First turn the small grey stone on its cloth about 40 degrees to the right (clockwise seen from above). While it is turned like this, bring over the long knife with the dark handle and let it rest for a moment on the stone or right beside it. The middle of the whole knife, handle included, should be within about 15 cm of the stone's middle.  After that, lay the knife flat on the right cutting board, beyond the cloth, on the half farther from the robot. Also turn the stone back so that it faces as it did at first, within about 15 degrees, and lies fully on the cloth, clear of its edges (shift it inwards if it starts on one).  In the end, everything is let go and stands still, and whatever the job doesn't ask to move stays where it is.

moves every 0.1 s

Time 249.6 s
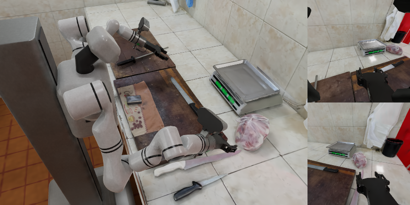C543 R568670379568557547557499418062e472659343 L516670528582557506507500400062e417658498

R498502511498497501500 L497502498500500504500
R495503521497493502500 L494503496499500509500
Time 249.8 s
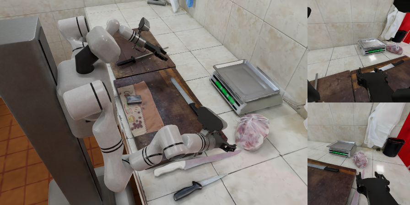C543 R567671382566558548560498420062e473659343 L514671527579560506508499400062e418657500

R492503537495487503500 L491503489500501515500
R490505546493485503500 L489504484500501519500
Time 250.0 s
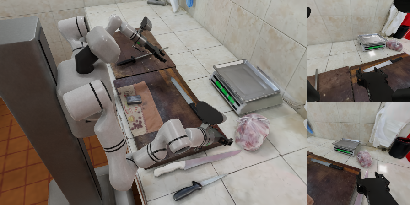C543 R565672390559562551567497426062e477658344 L512673524571570505508498400062e422654505

R487506557492481504500 L485504471500502522500
R486507563491479505500e539483511 L482504462500502525500
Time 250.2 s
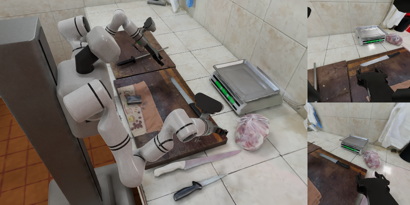C543 R562674403549567555577496437062e484655346 L508675517558582503509498400062e429649510

R487506565490479505500e542479517 L477503451500503526500
R487505564490479504500 L474502444500502525500e546462518
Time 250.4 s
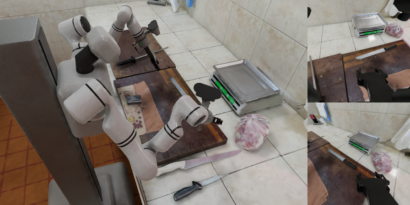C543 R559676416537573557586495449062e492651350 L502677506540591501509498400062e440643513

R486505565491479504500 L464503438500503525500e534449527
R486505566491478504500 L455503443501503525500
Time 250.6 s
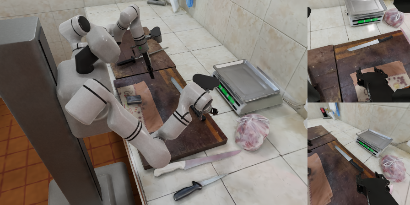C543 R556679429526578557593496464062e500646357 L493679492522598500509498400062e447633517

R486505563491479505500 L452502449501503524500
R487504561491480504500 L450503449500503523500e536475489
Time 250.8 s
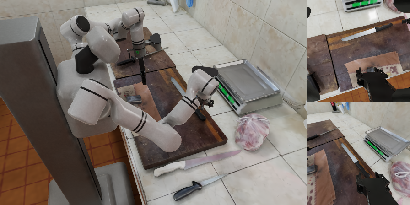C543 R553681442514583554598498479062e506639366 L481680481503600500509500400062e455627516

R489507552493484503500 L456507459499503519500e525488487
R491508544495487503500 L464510467498503514500
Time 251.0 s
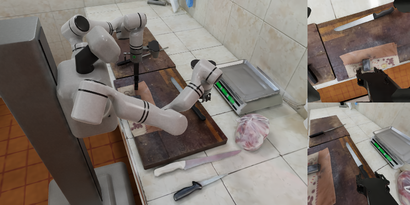C543 R551682451506586551599499490062e510632375 L472681474491600500508500400062e459625513

R494513524497493502500 L480514481499501508500
R496514511 L494515492500501503500
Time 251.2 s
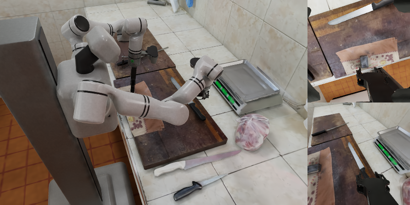C543 R550685456504586550600500493062e510629379 L469684471486599500507501400062e460627511

R498511502 L499509498e496493508
R499504500 L499503499e497490509
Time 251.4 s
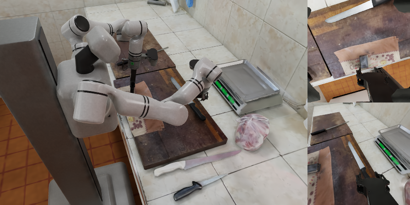C543 R550686456503587550600500493062e510630380 L468686470485599499507500400062e459626512

L502499502
hold
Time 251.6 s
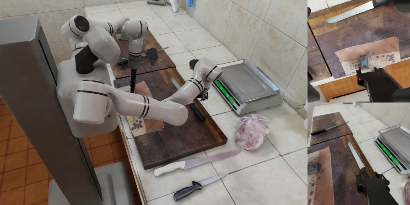C543 R550686456503587550600500493062e510630380 L469686471485599499507500400062e459625513

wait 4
R500508503500499500492 L502508501500498500500
R500515506500499500492 L503515502500496500500
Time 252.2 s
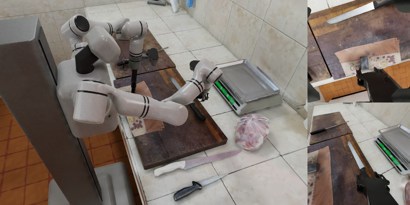C543 R551689456503587550600500494057e510630380 L470688471486599499509501400062e458626513

R499524510500499501495 L501525502499494500500e487502510
R499529512 L501531502499493500500e485503510
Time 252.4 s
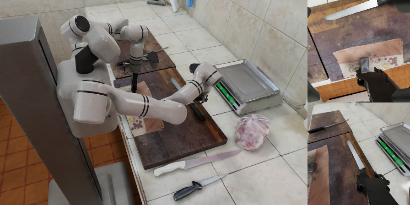C543 R551694458503586550600500495055e509631382 L470693471486599498513500401062e456627515

R498527507 L502527504500495500500
R497523503 L499523501
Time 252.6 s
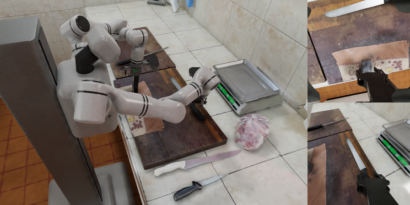C543 R551699460502586550600500495055e508631383 L471699472487599498515500401062e454628516

R498517501 L498517498
R498514500 L498513498e497502501
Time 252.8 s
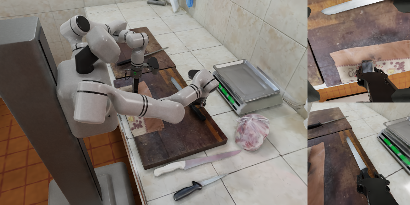C543 R551702460502586550600500495055e507632384 L470702471487599498516500401062e453630516

R499509500 L499509499e499499502
R499506500 L500505501
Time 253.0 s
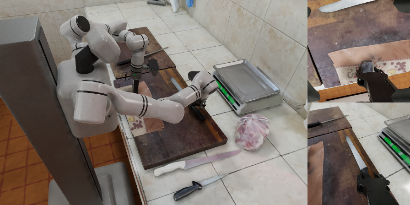C543 R551704460502587550600500495055e507633384 L471703471487599498516500401062e453629516

R499504501500500500460 L500503501500500500476
R499502501500500500460 L499502501500500501476
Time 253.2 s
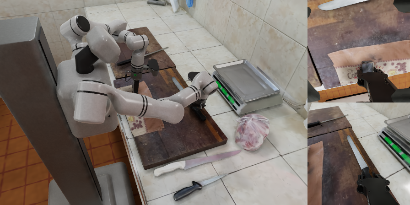C543 R551704460503586550600500495037e507633384 L471704471487599498515500401051e452630516

R500501500500500500473 L498502500500500501485
R499501500500500500483 L499501500500499500489
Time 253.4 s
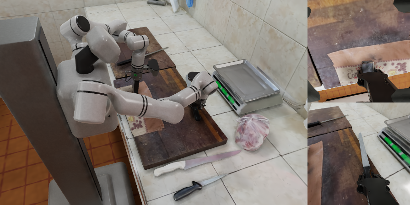C543 R551704460503586550600500495032e507633384 L471704471486599498516500401050e452630516

R499501500500500500483 L499501501500500500489
R499501500500500500483 L498501501500500501489
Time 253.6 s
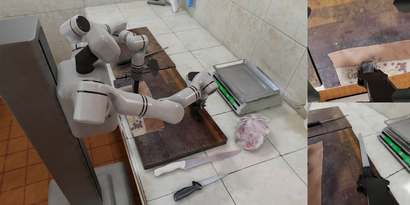C543 R551704460503586550600500495032e507633384 L471704471487599498516500401050e452630516

hold
L499497500
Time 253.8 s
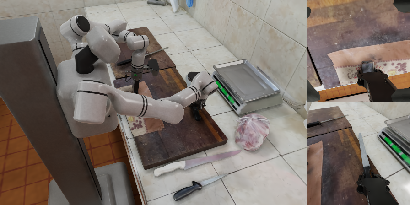C543 R551705460503586550600500495032e507633384 L470704471486599497516500401050e452629516

L499493500
L500493501500508500490
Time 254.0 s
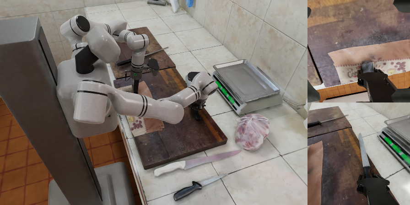C543 R551705460503586550600500495032e507633384 L470702471485599498514500401050e453629516

L502495502500517499490
L502497502501523499490
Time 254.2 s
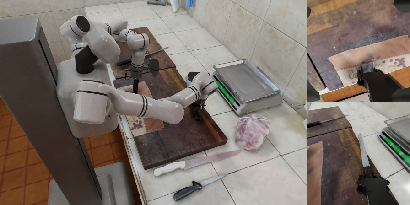C543 R550705460503586550600500495032e507633384 L471702472486599500499499400050e454628516

L502499502501526500490
L502499501500527500490
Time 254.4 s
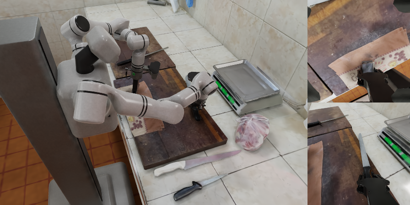C543 R550705460503586550600500495032e507633384 L471702472486599503479500402050e456626515

L503499500500527500490
L503501500500523500490
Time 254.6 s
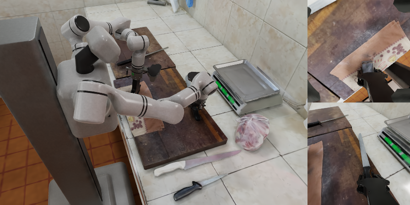C543 R550705460503586550600500495032e507633384 L471702472487599505460500408050e458625514

L502503500500519500490
L501505500500510500490
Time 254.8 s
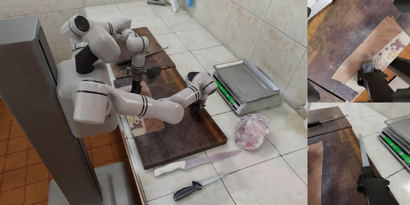C543 R550705460503586550600500495032e507633384 L472702473487599507450500413050e459625514

L501506499
Re503496498 L500504499500501499514
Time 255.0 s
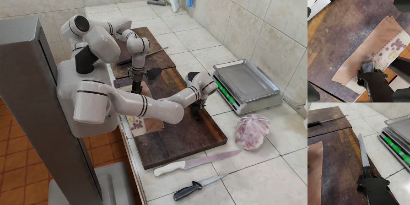C543 R550705460503586550600500495032e507633384 L472703472488599507449500414051e459625513

Re504496497 L499502499500500500513
R502500498 L499500499500500500510
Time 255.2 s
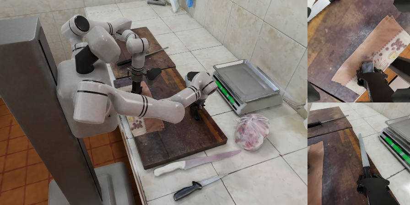C543 R550705460502586551600500495032e507633383 L472704472488599507449500414061e459625513

R502500498
R501493498 L499489500
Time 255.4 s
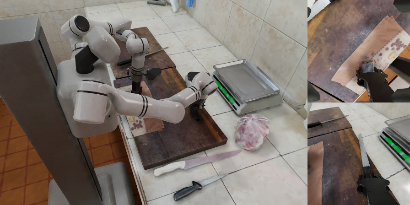C543 R550705460502586550600500495032e507633383 L472703472488599507449500414061e459625513

R501487499 L499478500
R502478502 L502462501
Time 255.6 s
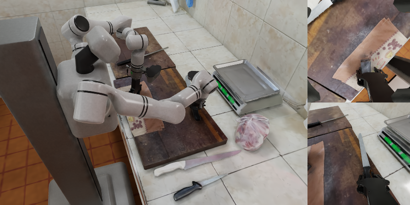C543 R550702459502587549600501494032e508632382 L471697472488599507449499414061e460622513

R502471503 L502451502
R501472505 L503457503
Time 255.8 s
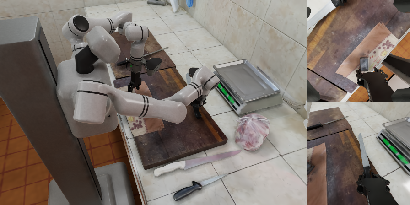C543 R550698458502587549600501494032e509631382 L471688471488599506449499414061e463617514

R501477505 L502466503e508465503
R500486505 L501482502e504475503
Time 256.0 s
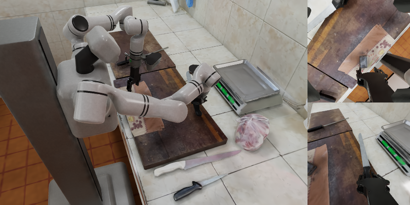C543 R550694458503587549600500494032e509630381 L471682472488599507449499414061e464611514

R500492505 L504494503
R499495505
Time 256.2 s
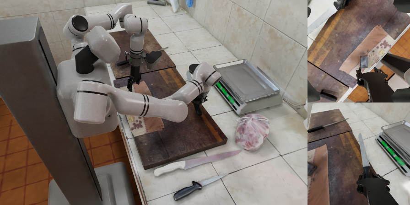C543 R551694458503587549600500494032e510630381 L472681472488599507449500414061e464609514

R499496505
R499496505
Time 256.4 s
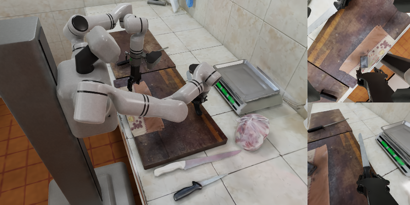C543 R550694459503587549600500494032e510630381 L472681472488599507449500414061e464609514

R499496505
R500497503
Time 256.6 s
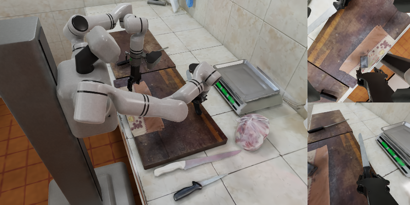C543 R550693459502587550600500495032e510629381 L472681472488599507449500414061e464609514

R500498502
hold
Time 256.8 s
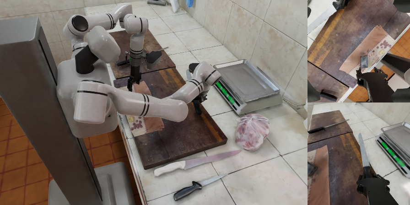C543 R550693459503587550600500495032e510629381 L472681472488599507449500414061e464609514

hold
hold
R490500495500494500490
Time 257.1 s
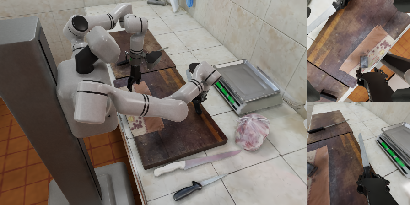C543 R550693460502586550600500497032e510630381 L472681472488599507449500414061e464609514

R480500490501489501490
R466503481502483502490
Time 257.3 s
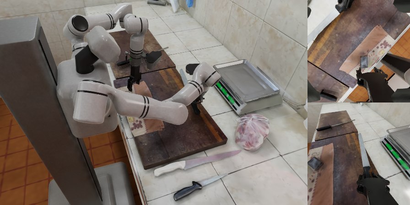C543 R544692458496586551600500507032e509631378 L472681472488599507449500414061e464609514

R457504476502478502490
R446505470502473502490
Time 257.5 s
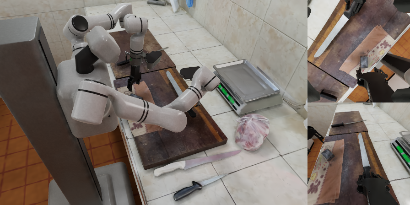C543 R534693453486585551597500526032e508635374 L472681472488599507449500414061e464609514

R440504467503470502490
R443505468503472503490
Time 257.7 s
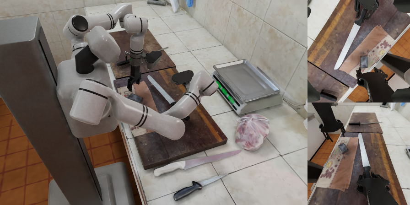C543 R522693447474583549588500547032e507638370 L472681472488599507449500414061e464609514

R449504472503475503490
R464511480502482502490
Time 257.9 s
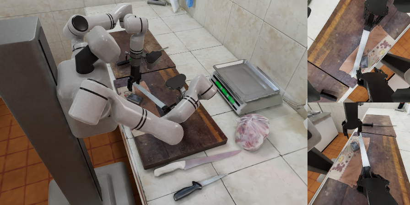C543 R513694442465582546579499562032e506640367 L472681472488599507449500414061e464609514

R476519487501488502490
R487521493500495502490
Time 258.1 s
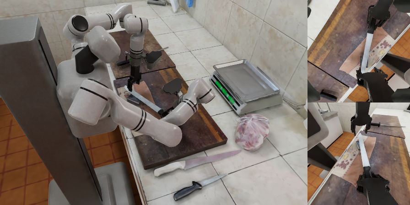C543 R509698439462582543574499567032e505642367 L472681472488599507449500414061e464609514

R494518498
R498513500
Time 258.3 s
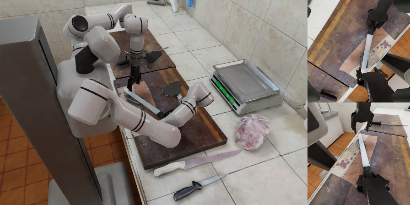C543 R509701439461581543574500567032e504643367 L472681472488599507449500414061e464609514

R497509500
R497505500500500500517
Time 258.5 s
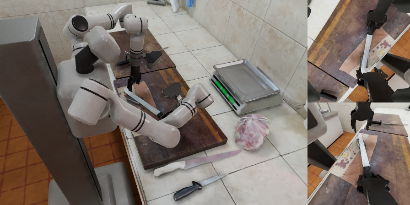C543 R509703439461581543574499567033e503643367 L472681472488599507449500414061e464609514

R497503499500500501517
R498502499500500501513
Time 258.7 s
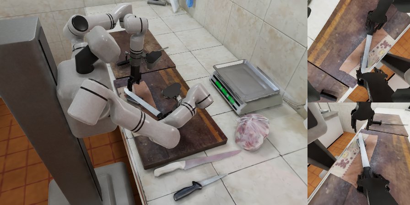C543 R508703439461581543574500567046e503643367 L472681472488599507449500414061e464609514

R499502499
R499501500500498500500
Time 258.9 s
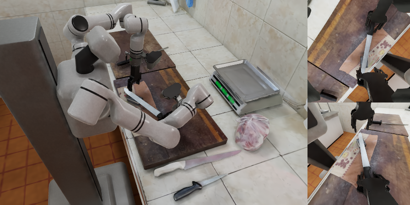C543 R508703439461581543574500567047e503643367 L472681472488599507449500414061e464609514

R498501499499497500500
R498500500499496500500
